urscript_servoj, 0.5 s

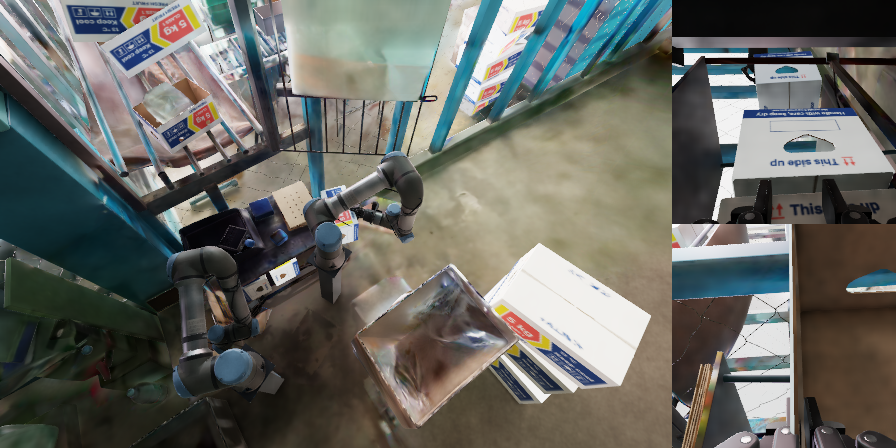R joints -35 -22 107 276 -46 -88, 130 -680 459, 98 17 -1, -2 5 -100, 7. L joints 47 -8 133 -119 139 -86, 212 9 414, -7 -99 -8, 0 8 -100, 36. Camera -371 214 2070, 27 -41 -87, -84 -54 0
servoj([-0.6052, -0.3757, 1.8622, 4.8089, -0.8012, -1.5381]) # right
rq_move(236) # right
servoj([0.8149, -0.1450, 2.3264, -2.0765, 2.4248, -1.4923]) # left
rq_move(150) # left

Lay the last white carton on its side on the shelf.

servoj([-0.5356, -0.4509, 1.8772, 4.8967, -1.0091, -1.5439]) # right
rq_move(149) # left
